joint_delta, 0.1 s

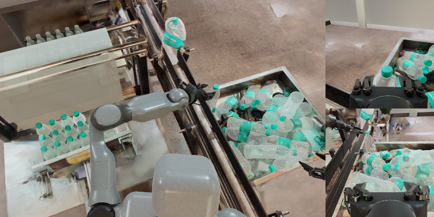R joints 24 -39 -38 91 56 -32 -80, 287 -575 306, 71 39 -59, 47 -88 -3, 89. L joints 133 81 -93 -74 -117 11 -13, 687 -205 218, 63 -63 -46, -71 -71 0, 60. Camera -127 5 1296, 53 3 -85, 6 -100 0

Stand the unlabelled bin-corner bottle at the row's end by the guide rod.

L509515501523502501508501
